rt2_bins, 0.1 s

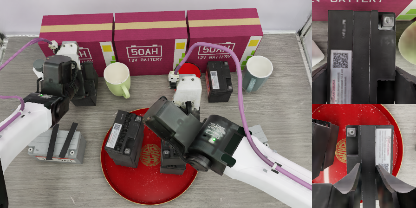R 258 -43 215, 67 7 -74, 5 -100 -5, 16. L 451 240 110, 79 -1 -61, 2 -100 4, 71. Camera 1 0 858, 45 1 -89, 0 -100 -1

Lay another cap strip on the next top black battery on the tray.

0 128 128 128 128 128 128 255 128 128 128 128 128 128 96
